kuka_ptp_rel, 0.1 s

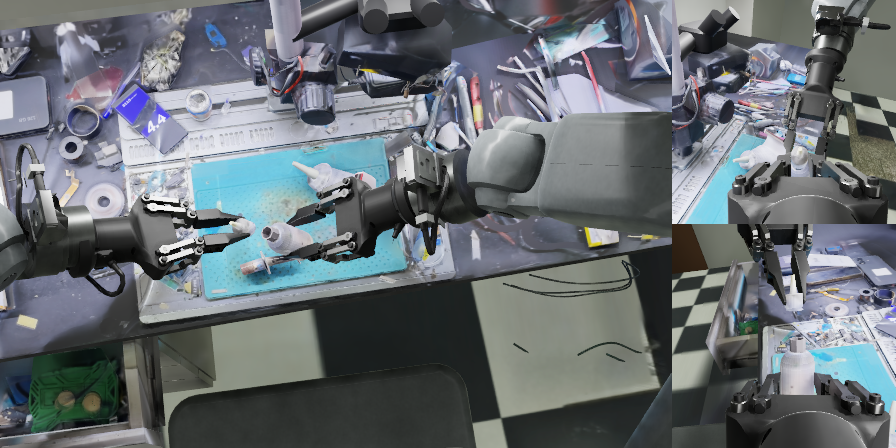R joints 57 54 -130 108 86 17 -26, 386 -4 102, -1 78 -62, 99 -6 -9, 37. L joints -50 -28 108 -111 -78 -2 32, 391 52 172, 10 -88 -46, -96 -20 17, 21. Camera 115 -22 1209, 25 -3 -97, -13 -99 0

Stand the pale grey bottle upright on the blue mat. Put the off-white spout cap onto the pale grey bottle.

R: PTP_REL {A1 -0.47, A2 0.02, A3 0.24, A4 -0.29, A5 -0.45, A6 0.83, A7 -0.11}
R: GRIP(0.0)
L: PTP_REL {A1 0.37, A2 -0.20, A3 0.02, A4 0.12, A5 0.13, A6 -0.68, A7 -0.01}
L: GRIP(0.0)
